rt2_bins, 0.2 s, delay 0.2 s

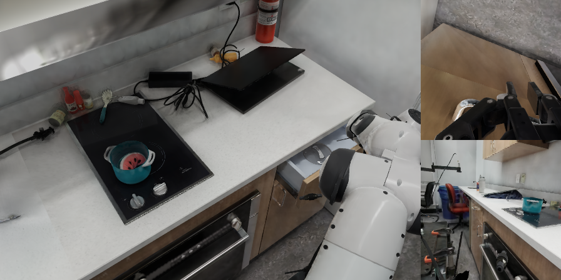R 319 -657 63, 19 9 -98, -40 92 1, 21. Camera 5 185 1077, 55 -39 -74, -57 -82 0

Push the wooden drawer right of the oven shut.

0 147 128 128 125 122 127 192
